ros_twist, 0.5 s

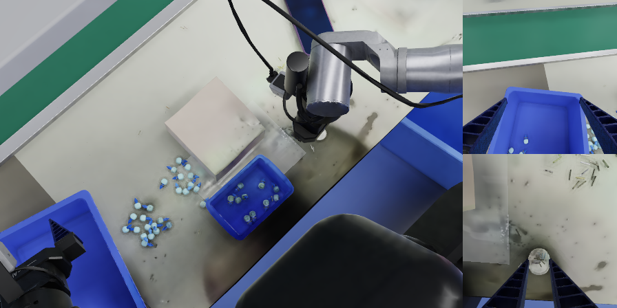R 273 -327 19, 0 0 -100, 14 -99 0, 31. L 439 211 221, 81 -14 -58, -15 -99 3, 103. Camera 160 17 1104, 17 -16 -97, -69 -73 0

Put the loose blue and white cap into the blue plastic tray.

right_twist: {linear: {x: 0.001, y: -0.001, z: -0.009}, angular: {x: 0.00, y: -0.01, z: 0.01}}
right_gripper: {position: 0.045}
left_twist: {linear: {x: 0.000, y: 0.000, z: 0.000}, angular: {x: 0.00, y: 0.00, z: 0.00}}
left_gripper: {position: 0.103}
